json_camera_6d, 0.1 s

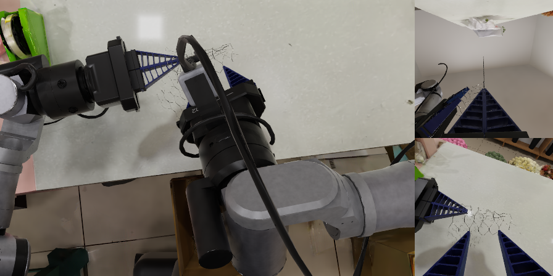R 7 -95 650, -21 -70 69, 90 -42 -15, 46. L -51 -129 695, 97 -25 4, -25 -97 5, 2. Camera 849, 2 -9 -100
{"right": {"position": [0.007, -0.095, 0.650], "rotation": [-0.390, -0.586, -0.710, 0.897, -0.415, -0.150], "gripper": 0.046}, "left": {"position": [-0.051, -0.129, 0.695], "rotation": [-0.026, 0.062, 0.998, -0.250, -0.967, 0.053], "gripper": 0.002}}

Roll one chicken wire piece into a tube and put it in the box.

{"right": {"position": [0.005, -0.099, 0.652], "rotation": [-0.390, -0.587, -0.710, 0.897, -0.418, -0.147], "gripper": 0.000}, "left": {"position": [-0.052, -0.129, 0.696], "rotation": [0.031, 0.288, 0.957, -0.252, -0.924, 0.286], "gripper": 0.000}}
